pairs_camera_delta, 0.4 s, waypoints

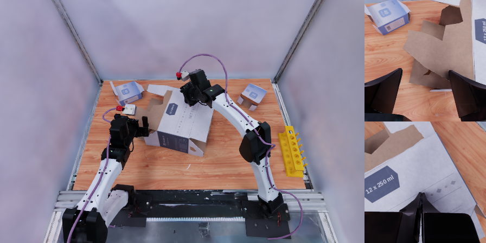R 19 -108 986, -50 -10 86, 73 -59 35, 0. L -209 7 915, 12 -60 79, 99 9 -9, 87. Camera 953, -2 -53 -85

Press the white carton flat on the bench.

R: position x=+1 y=+4 z=+5 rotation rx=-1.3 ry=+0.8 rz=-0.4 | L: position x=-6 y=-12 z=-16 rotation rx=-0.3 ry=-0.4 rz=+0.0 grip=+1
